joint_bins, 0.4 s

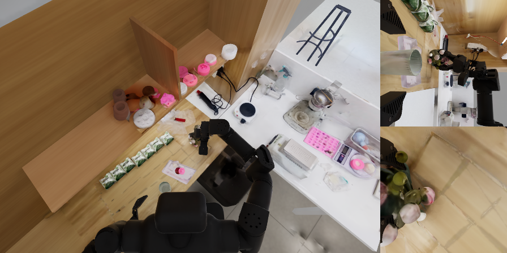R joints -59 -31 64 -75 46 -44 74, 523 -93 23, 24 8 -97, 7 99 10, 65. L joints 78 44 -3 -121 4 -45 5, 140 152 110, 81 -57 -16, -58 -82 0, 92. Camera 64 -39 1214, 41 0 -91, -2 -100 -1

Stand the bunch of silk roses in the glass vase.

127 127 126 124 123 128 134 57 128 128 128 128 128 128 128 218
